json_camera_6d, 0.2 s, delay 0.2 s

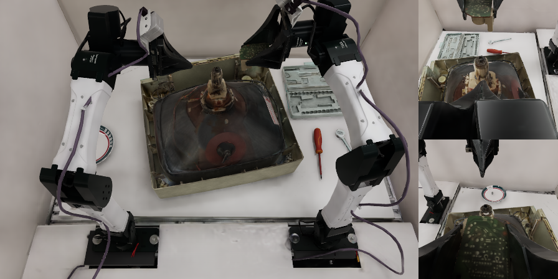R 94 -210 703, -99 12 -1, -11 -87 47, 52. L -55 -181 703, 99 -4 14, 10 89 -45, 0. Camera 964, -1 -48 -87
{"right": {"position": [0.094, -0.210, 0.703], "rotation": [-0.048, -0.471, -0.881, -0.110, -0.874, 0.473], "gripper": 0.052}, "left": {"position": [-0.055, -0.181, 0.703], "rotation": [0.107, -0.462, -0.881, 0.100, 0.886, -0.453], "gripper": 0.000}}

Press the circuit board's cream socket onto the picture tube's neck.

{"right": {"position": [0.091, -0.212, 0.708], "rotation": [-0.045, -0.465, -0.884, -0.121, -0.876, 0.467], "gripper": 0.010}, "left": {"position": [-0.054, -0.182, 0.702], "rotation": [0.087, -0.465, -0.881, 0.069, 0.885, -0.461], "gripper": 0.000}}
